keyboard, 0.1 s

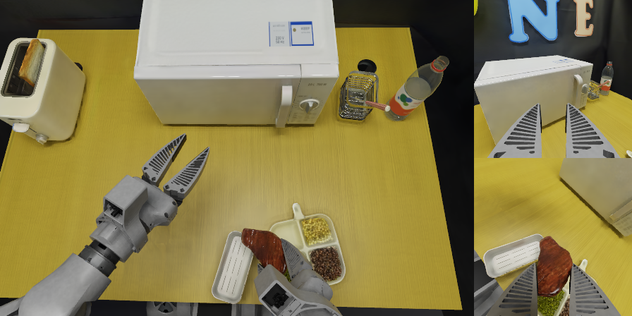R 57 661 -1, -19 86 47, 68 -23 70, 61. L -105 564 205, 48 31 82, 86 0 -51, 47. Base. Camera 797, -3 95 31, 100 3 0

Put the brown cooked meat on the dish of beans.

R> x40
